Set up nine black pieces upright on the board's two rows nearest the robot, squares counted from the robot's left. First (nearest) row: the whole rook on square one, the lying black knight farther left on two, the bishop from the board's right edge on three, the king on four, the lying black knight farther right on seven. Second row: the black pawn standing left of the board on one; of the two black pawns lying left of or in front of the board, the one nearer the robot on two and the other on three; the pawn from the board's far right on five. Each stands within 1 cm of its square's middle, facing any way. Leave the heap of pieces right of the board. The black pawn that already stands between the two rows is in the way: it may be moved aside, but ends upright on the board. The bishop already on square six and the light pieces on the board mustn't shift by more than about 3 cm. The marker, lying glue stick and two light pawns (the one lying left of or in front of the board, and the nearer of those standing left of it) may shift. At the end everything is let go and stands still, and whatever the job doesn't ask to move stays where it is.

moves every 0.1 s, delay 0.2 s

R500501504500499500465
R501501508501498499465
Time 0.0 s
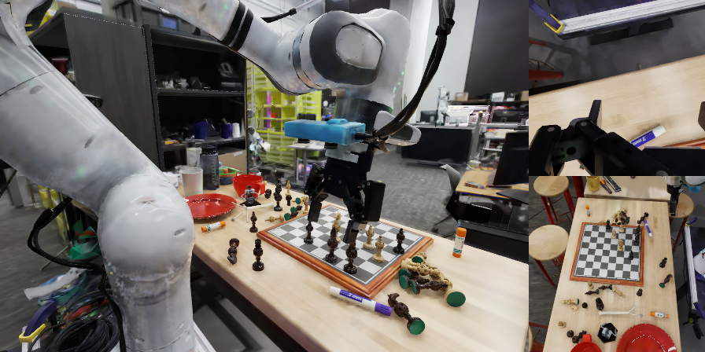C515 R525552350476596486455502589084e430460322

R502503524503495498466
R504505539504493497481
R506508563506488496495
R507511580508485495500
R508513591508483494500
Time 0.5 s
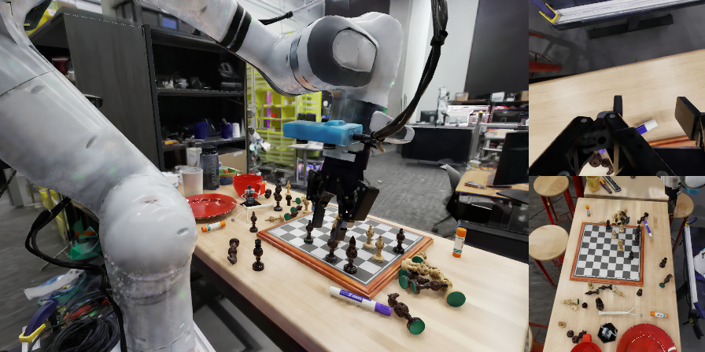C515 R526553356479597487450501587049e432459321

R509514595508482494500
R509514596508481494500
R511512596508481495500
R512511593507482495500
R513511590507482495500
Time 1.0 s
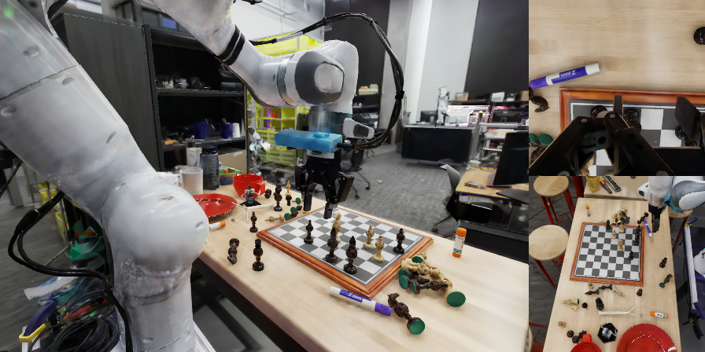C515 R528558389492599493432499573049e441457325

R512514574505485496500
R510517560504488497500
R507517538503493499500
R505514523503496500500
R503507513502498501500
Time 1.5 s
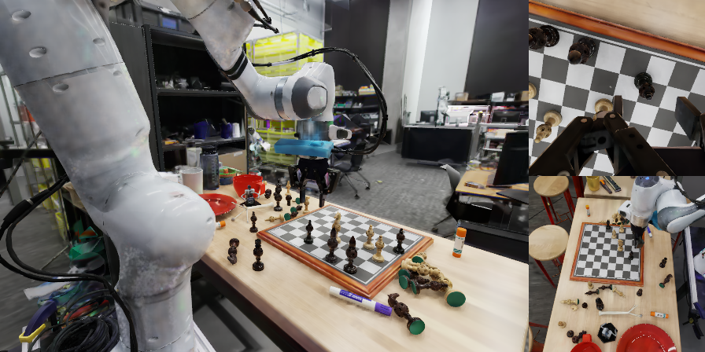C515 R531564416500600498419502558049e453454337

R502501509
R501497508
R501496507
R500496507
R500497507
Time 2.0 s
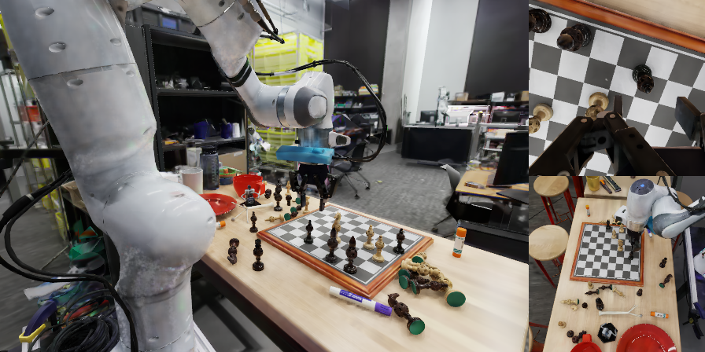C515 R533567419501600498418502557049e456454341

R500497506
R500498504
R500500502
hold
hold
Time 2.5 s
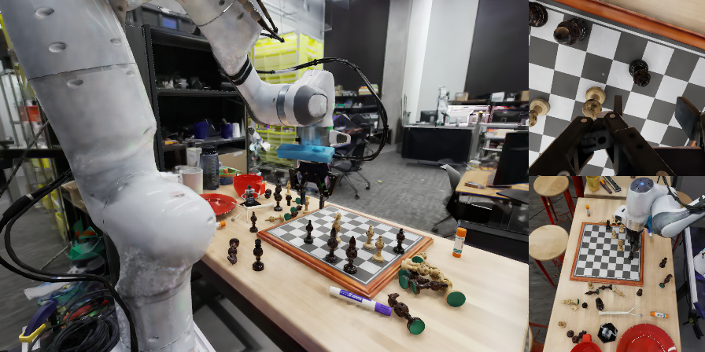C515 R533566421500600500417500556049e456454341

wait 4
R500503499
R499506498
R497516497
R496525496
R496534496
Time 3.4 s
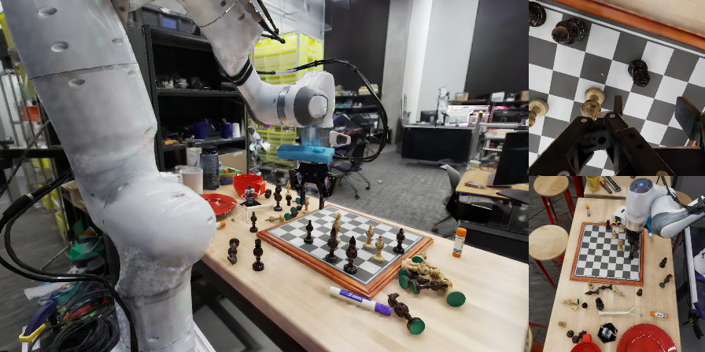C515 R533567421500600499417500556049e457454342

R496538495
R497535496
R497530497
R498523497
R498517498
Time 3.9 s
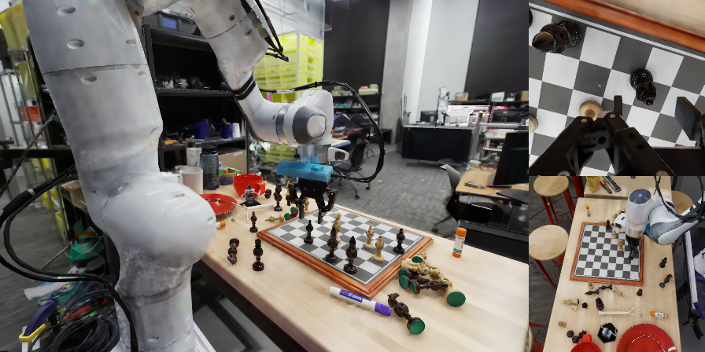C515 R532578420500600499417500556049e460454345

R497511498
R497508497
R497505497
R497503497
R497502497
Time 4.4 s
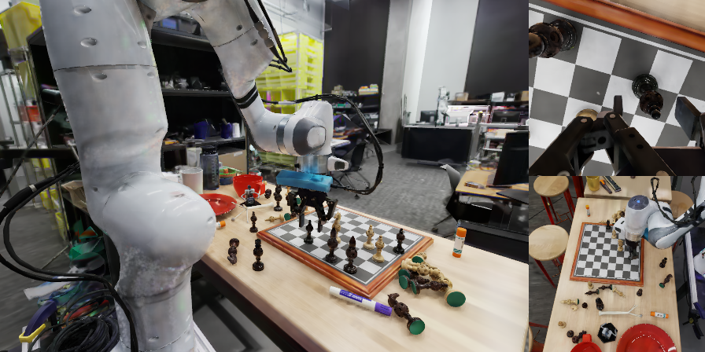C515 R532584420499600499417500556049e463455348

R497502497
R497502497
R497501497
R497500498
R498498499
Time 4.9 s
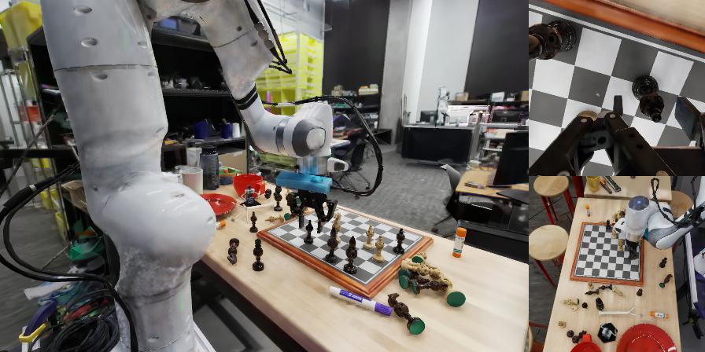C515 R532585420500600499417500556049e463455348

R499497499
R499497499
R499497499
R499497499
R499498499
R499498499
hold
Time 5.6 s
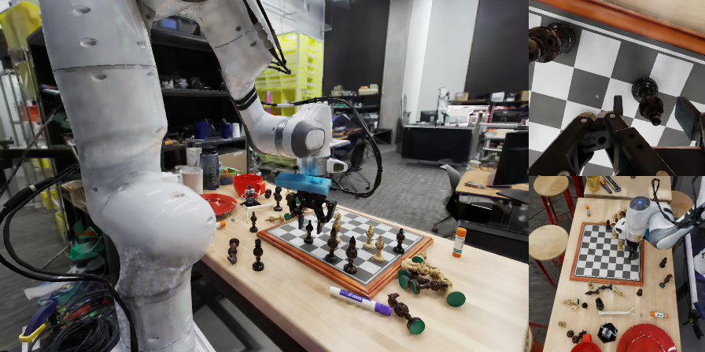C515 R532585420500600500417500556049e463455348

hold
hold
hold
hold
R500500500500500500460
R500500500500500500460
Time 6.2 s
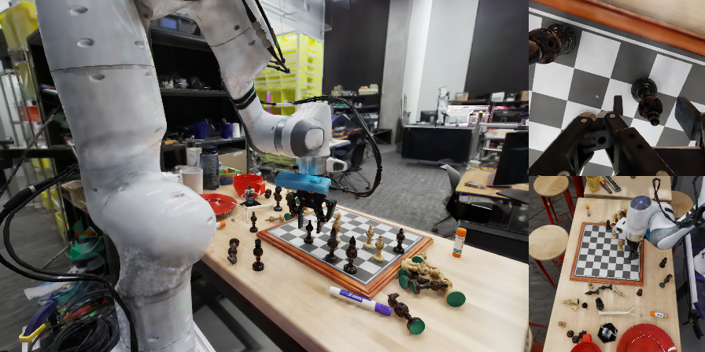C515 R531584420500600500417500556049e462455348

R500500500500500500460
R500500500500500500467
R500500500500500500479
R500499500500500500479
R500496500500500500479
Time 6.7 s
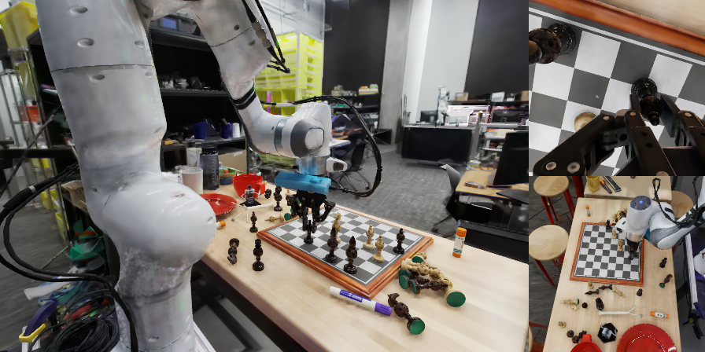C515 R531584420500600500417500556021e462455347

R500492500
R500477500
R500463500
R501439500
R501421501
R511414505
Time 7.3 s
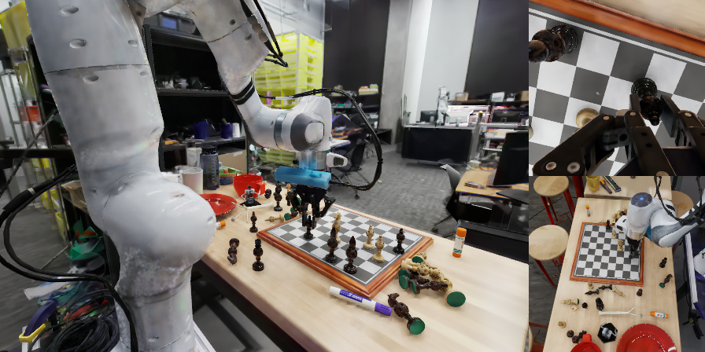C515 R531579419500600500417500556021e460454345

R520415510
R541441521
R561466530
R566507532
R565540532497502502490
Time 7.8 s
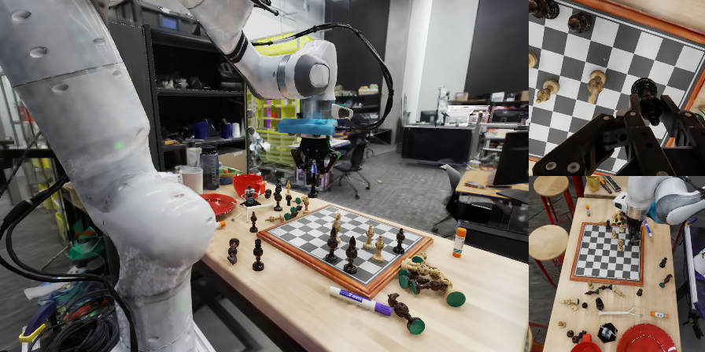C515 R535549423501600502417500556021e454454338

R549568525496502502490
R534581518497502502490
R521573511
R514560506
R510541503
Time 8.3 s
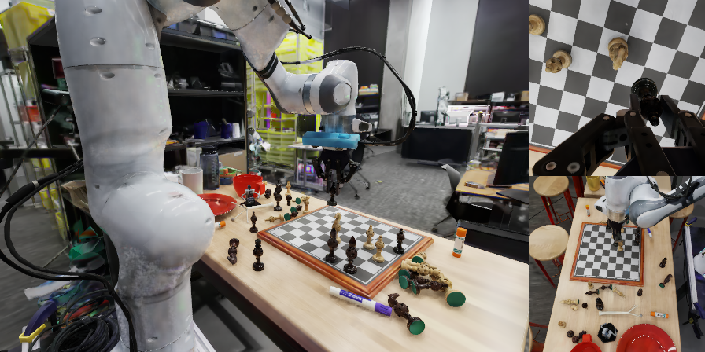C515 R550563430500600500417500556021e467456351

R508527501
R507515501
R507509501
R507507501
R507507501
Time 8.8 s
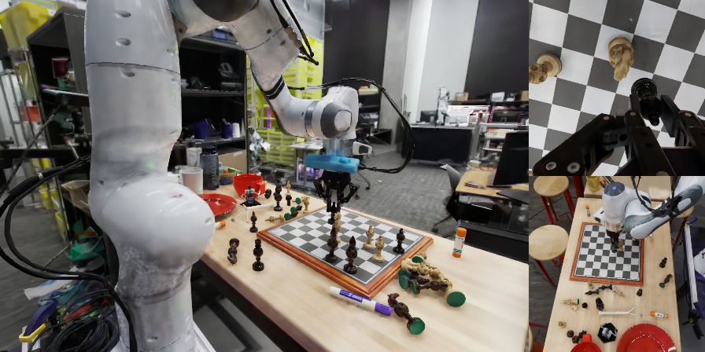C515 R551575431499600500418500557021e473458357

R507507500
R506506500
R504504501
R502501501
R501499502
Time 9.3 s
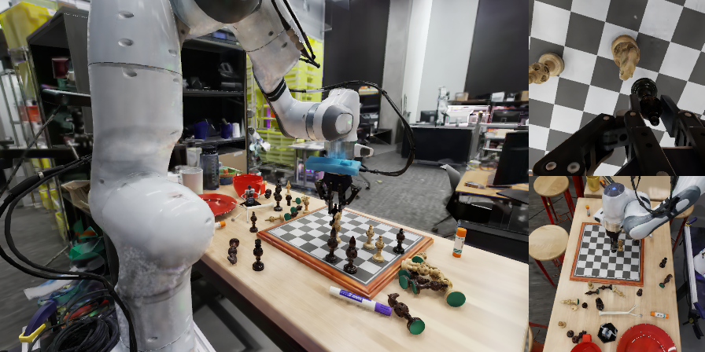C515 R552577431500600500418500557021e474458358

R501497502
R501497502
hold
hold
hold
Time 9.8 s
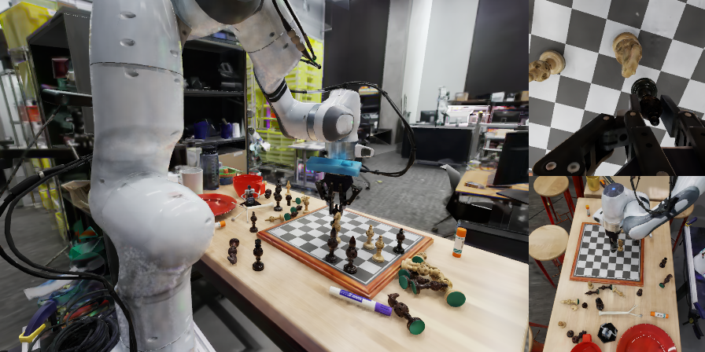C515 R553577432500600500418500557021e474459359

hold
hold
hold
hold
hold
hold
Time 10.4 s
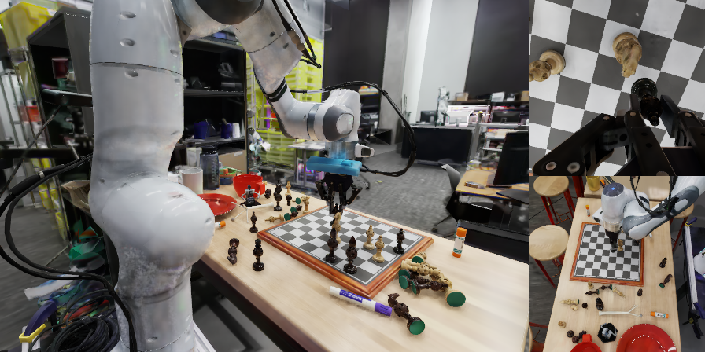C515 R553577431500600500418500557021e474459359

R500504500
R500507500
R500513501
R500518501
R501519502
R501518502
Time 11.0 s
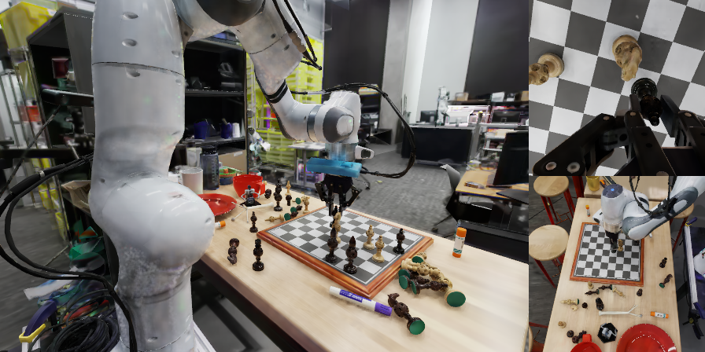C515 R553579431499600499418500557021e475459359

R500514501
R499509501
R499505501
R498502501
R498501501
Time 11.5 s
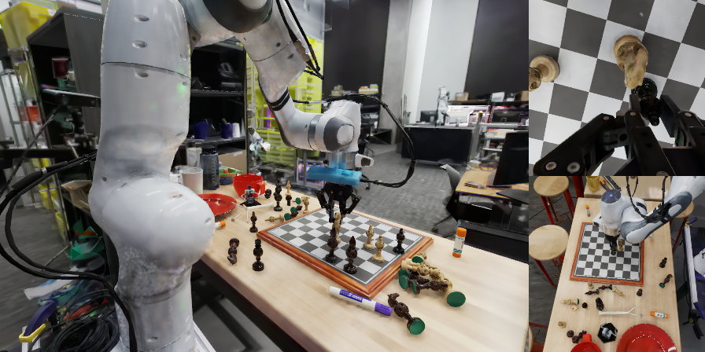C515 R553584431499600498418500557021e477460362

R498501501
R498501501
R497501500
R497501499
R497500499
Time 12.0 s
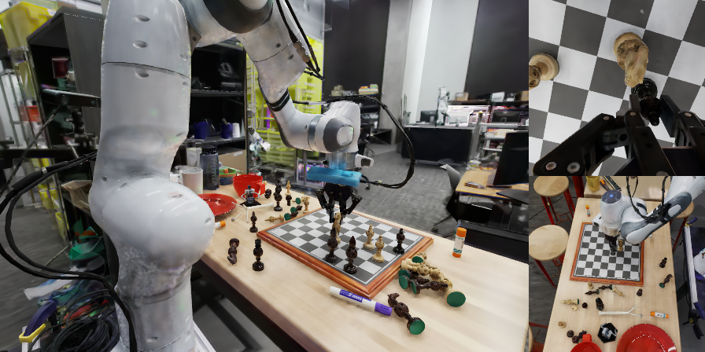C515 R554584432499600499418500557021e477460362

R497500498
R497500498
R497500498
R497500498
R497500498
